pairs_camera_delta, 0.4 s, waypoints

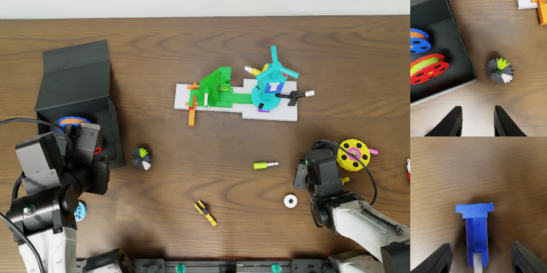R 281 81 915, 12 -29 95, 98 19 -7, 46. L -226 51 732, 11 -26 96, 99 15 -7, 24. Camera 915, -2 -33 -94

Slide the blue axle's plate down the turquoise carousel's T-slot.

R: position x=-2 y=-2 z=+7 rotation rx=-0.6 ry=+0.0 rz=-1.5 grip=+1 | L: rotation rx=+0.0 ry=-0.1 rz=+0.0 grip=+1
